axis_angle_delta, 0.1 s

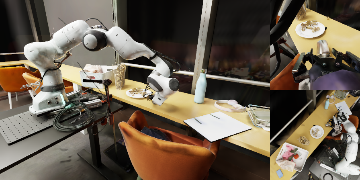R 529 -414 36, 47 66 -58, 82 -57 2, 83. Camera -306 -961 466, 70 62 -34, 66 -75 -1

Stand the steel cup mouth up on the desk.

position: 0.1 0.2 -0.2; rotation: 0.73 0.54 -0.41 1.3; gripper: 8.3
